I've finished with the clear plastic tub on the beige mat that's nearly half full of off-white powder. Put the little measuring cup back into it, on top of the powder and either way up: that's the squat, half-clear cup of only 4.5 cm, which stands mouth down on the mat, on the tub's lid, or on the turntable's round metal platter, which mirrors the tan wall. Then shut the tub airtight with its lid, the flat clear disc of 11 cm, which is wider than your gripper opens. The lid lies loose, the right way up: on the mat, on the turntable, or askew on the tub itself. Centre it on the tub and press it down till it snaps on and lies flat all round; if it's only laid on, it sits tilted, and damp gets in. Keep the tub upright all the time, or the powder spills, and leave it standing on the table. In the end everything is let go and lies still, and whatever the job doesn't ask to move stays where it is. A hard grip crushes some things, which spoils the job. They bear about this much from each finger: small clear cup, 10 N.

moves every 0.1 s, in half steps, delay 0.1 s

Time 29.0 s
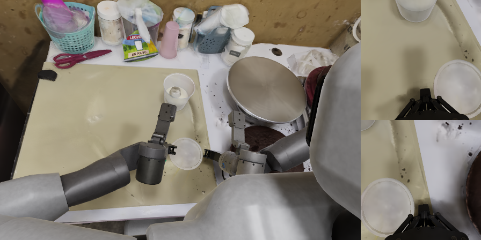C557 R554676330494586550599511493000e623585325 L517676335522580556597489478000e433608263

hold
R500506500 L502506500
R500510500 L502510500
R502514500e478490507 L500514498
R502514500e477486509 L498516496
R500508506 L498516496
R502508502 L498514496
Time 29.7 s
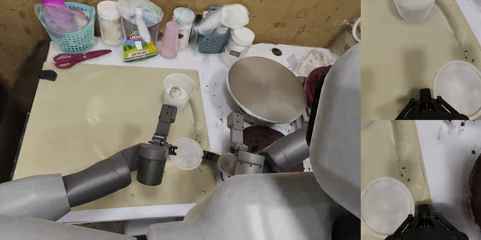C557 R554679330494586550599511493000e621583326 L518678336522579557597489477000e434609263

R502510500 L498514496
R502510500 L498512498
R502508500 L498512498
R502508500 L498512498
R502508500e490498503 L498512496
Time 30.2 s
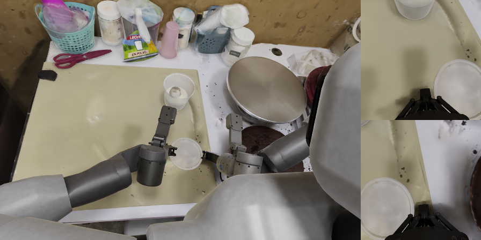C557 R554680330494586550599511493000e620584326 L518680336522579557597489477000e434610263

R502508500e490498503 L498510496
R502506504 L500510496
R504506502 L498512496
R504508500 L498512496
R502506500 L498510498
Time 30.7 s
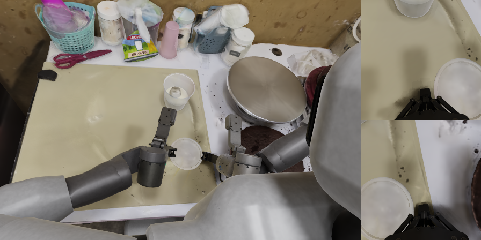C557 R554682330494586550599511493000e619584327 L518681336522579557597489477000e434610263

R502506500 L498508496
R504506498 L498508494
R504508496 L496510494
R506508496 L496510494
R506508496 L496510494
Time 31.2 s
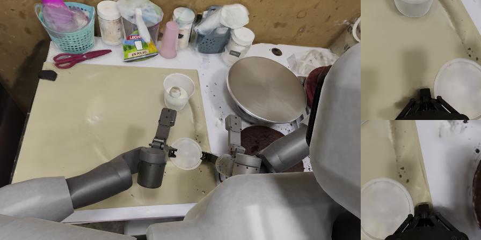C557 R554682330493586551599512493000e619584326 L518682336523579557597489477000e435611263

R506508496 L494510492
R506508496 L494510492
R506508496 L496510494
R506508496 L496510494
R506508496 L496510492
R506508496 L496510492
R506508496 L494510494
R506508496 L494510494
R506508496 L496510492
R506508496 L496510492
R506508496 L496510494
R506502498 L496502496
R506496498 L496496498
R498496498 L504496498
R492498502 L510498499
R488500505 L514498501
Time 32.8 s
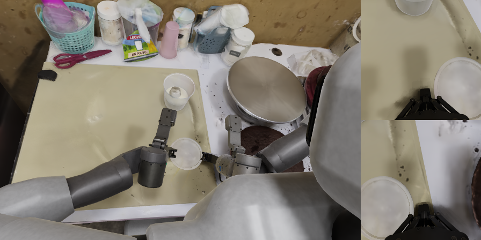C557 R553681330494586550599511493000e619584327 L519682335522580556597489478000e435611263

R490502503 L512498499
R490502503 L510500499
R492500500 L508500500
R492496500 L508496500
R492494500 L508494498
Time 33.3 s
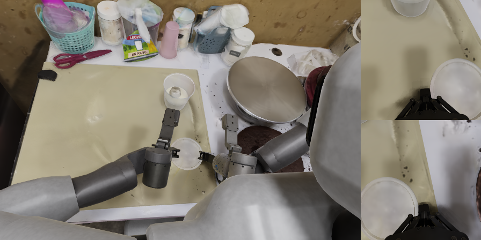C557 R552682330495586550599510493000e617584327 L520682335521580556597490478000e436612264

R492482502 L508482498
R494472502 L508470500
R492466504 L508464502
R494478504 L508476502
R494488504 L508488502
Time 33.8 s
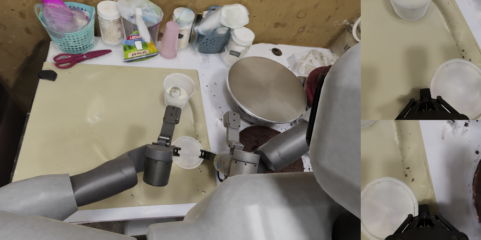C557 R552678330495586550599510493000e617582327 L520678335521580556597490478000e436612265

R494494502 L508494498
R494496504 L508494498
R494496504 L508494500
R494496504 L508496500
R494496504 L508496498
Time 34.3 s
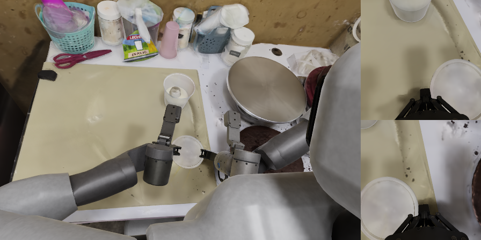C557 R552677330495586550599510493000e618581327 L520677335521580556597490478000e436611265

R494496502 L508498498
R494496502 L506498498
R494498502 L506498498
R494498502 L506498498
R494496502 L506498498
R494496502 L506498498
R494498502 L506498498
R494498502 L506498498
R493488510 L506488504
R491478517 L505480510498498498500
R489470521 L503472516
R491470521502498502500 L505472516
R491472521 L505472516
R491472521502496502500 L505472514502498498500
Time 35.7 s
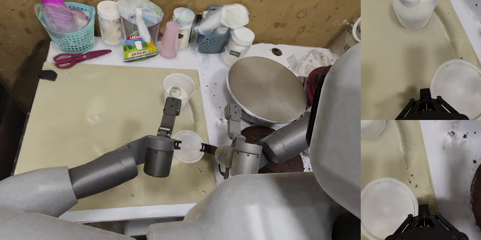C557 R551672333495586550599510493000e619578328 L520672338520581556597490480000e436611267

R489472521 L505472514
R491476519 L505476512
R489474519 L505476514
R489472519500498502500 L505474514500500498500
R489470521502496504500 L503472514
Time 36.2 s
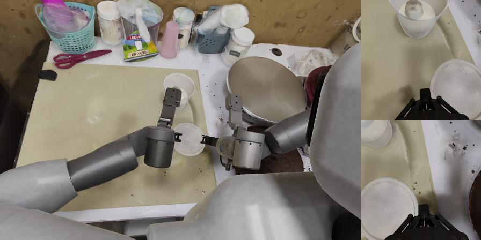C557 R550667338494586550599509495000e622574328 L519667342520580556598489481000e436610269

R491472521 L505472514500498498500
R491472519 L505474514
R489472519500498502500 L505472516
R489470521e518500495 L503472516502500500500
R491474521e518506495 L505476514
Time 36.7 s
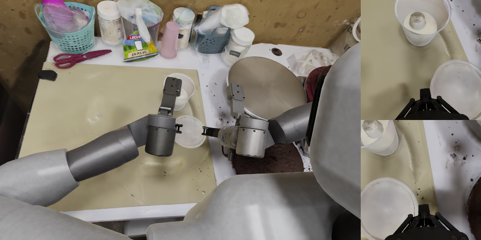C557 R550661342493586550599510497000e624570327 L518660345518580557598490483000e436609271

R491478519500498502500 L505478514500498498500
R491478519 L505478516
R489474523502498504500 L503476518e499482522
R489474523 L503478518e497480522
R487474523502496504500 L501478518500498498500
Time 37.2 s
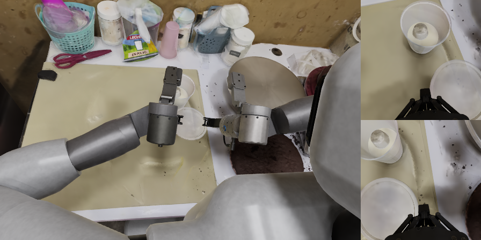C557 R549656346493586550600510498000e628569326 L517655350518580557598490484000e437607275

R487474523e512504495 L501478518
R489472525e512506495 L503478518
R491478519500498502500 L505482514
R489488521 L503490518500498498500e499482520
R490492529 L503494524e499480522
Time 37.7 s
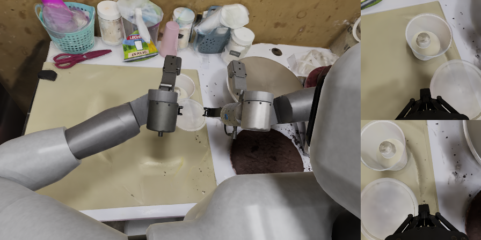C557 R548651351492586550600510500000e630569325 L516650354517580557598489486000e437605278

R486494529500496502500 L500498526
R486496529e504516498 L500500526
R488496529e504520498 L502500526500498500500
R490498527 L504498526
R490498527500498502500 L504498526e503486518
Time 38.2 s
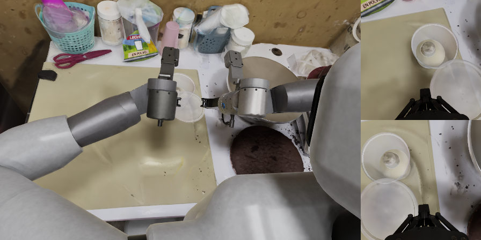C557 R547650359491586550600510501000e630571325 L515650361515580558599490488000e437602282

R487498523 L501498522e501482516
R485498523500496502500 L499498524500498498500
R485498525e500518498 L499500524
R488500527e500522498 L500500526
R487504523498498504500 L502500526
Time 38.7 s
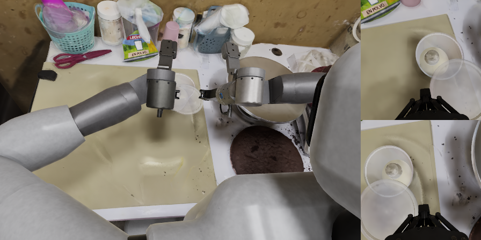C557 R546649366490586550599510503000e630572325 L514650367515580558599490489000e438600285

R487502525 L502498528500498498500
R487500525500496502500 L500498530e507486520
R485500523 L500498528e505484520
R485500521e492520500 L500498526500498500500
R487500519e494524500 L499500522
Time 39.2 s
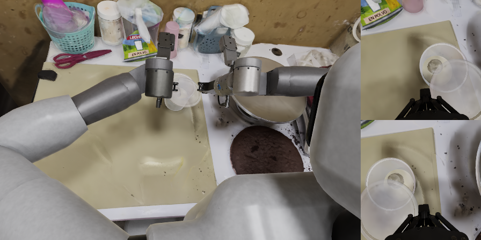C557 R544650374489586550599510505000e629574325 L513650374514580558599489491000e440598289

R489504515498498502500 L501502518
R487502513 L501502518
R489502513498496500500 L501500518
R489502511 L501500516500498500500
R488500509e496518498 L501500514
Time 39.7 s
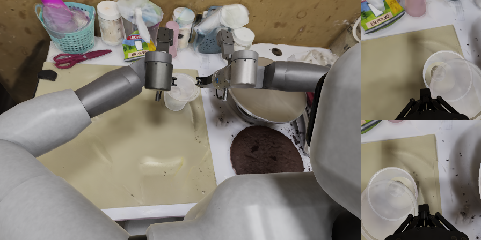C557 R544650379488586550599510506000e628576326 L512650378514580558599489492000e441598291

R488500507e496522498 L501500514
R488504503 L503500512e500488508
R490504503 L503498512e500488508
R488502503 L501498510
R488502503 L500500508
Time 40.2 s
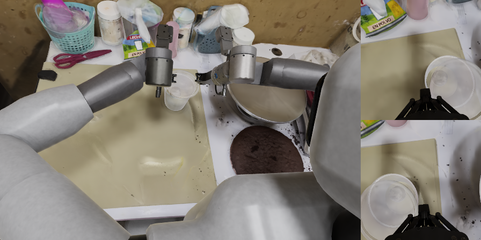C557 R543650382489586550599510506000e627579326 L511650381513580558599490492000e442597293

R490502501498496502500e498514498 L502500508
R490502501e500518498 L502500508500498498500
R492504498 L504500506
R492504500 L506500506
R492502500 L504498506
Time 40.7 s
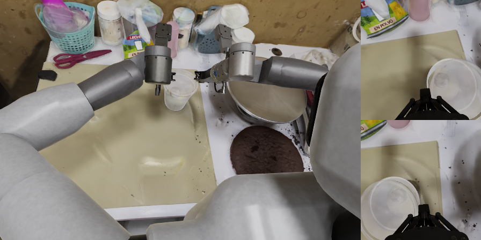C557 R542650384488586550599510507000e626580325 L511650383513580558599489493000e442597293

R490502499 L504498508
R490502499 L502498508
R490502499 L502498508
R490502499 L502498508
R488502501e496514498 L502496508
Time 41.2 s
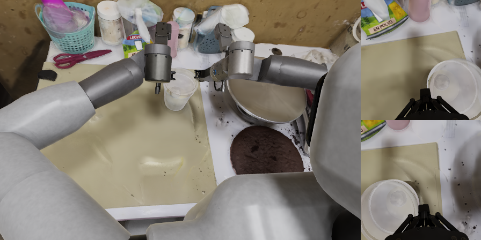C557 R542650385488586550599510507000e626581325 L511650384513580558599489494000e443597294

R488500501e496516498 L502496508
R490504497 L502498508
R492504494 L504498506
R490504493 L504498504
R490502493 L504496502
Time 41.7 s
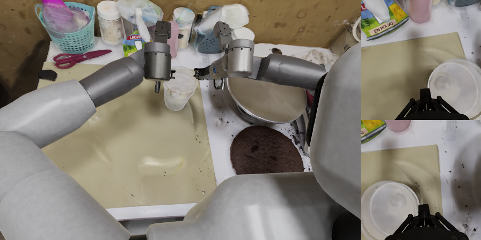C557 R542650387488586550599510507000e625582325 L511650385513580558599489494000e443597294

R489502491 L504496502
R491502490 L504496502
R492502492 L504498502
R492502492 L504498502
R492502492 L504498502
R492502492 L504498500
R492502492 L504498500
R492502492 L504498500
R492502494 L504498500
R492502494 L504498500
R492500494 L504498500
R492500494 L504498500
R492500494 L504498500
R492500494 L504498500
R496510494 L508506500
R500518494 L510516499
R500522494 L512522497
R498518496 L512520495
R496512496 L508514496
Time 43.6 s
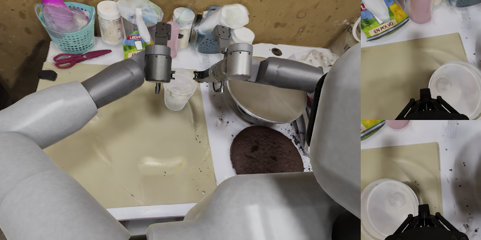C557 R542653386487586549599510507000e625584325 L511652386512580559599489494000e444597294

R496508496 L508512496
R504504496 L498508494
R514502497 L486504495
R514490499 L486490495
R514478501 L488480499
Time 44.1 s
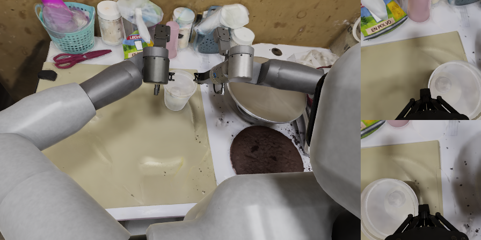C557 R543653385486586549599512508000e627584325 L511653385514580558599488492000e443597294

R514470505 L484470505
R514478507 L484478505
R502492508 L474488504
R490500507 L464498502
R480502505 L458498502
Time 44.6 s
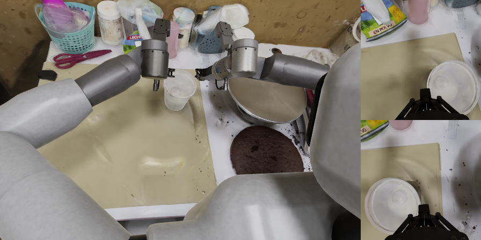C557 R542649385485586549599512509000e627582325 L510649385515580558599487492000e442595293

R480502505e476512503 L458498502
R480504505e478512503 L460498502
R480508501 L458498502
R482506503 L458498502
R490504505 L466498504
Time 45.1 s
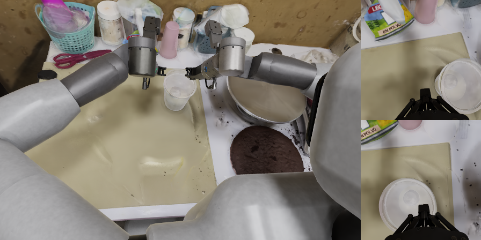C557 R534649385485586549599512509000e620584326 L503648385515580558599487492000e438594290

R492508504 L466498504
R490512507 L462498502
R486514505 L456498503502496504500
R488514503 L462498502
R492514502 L466500500
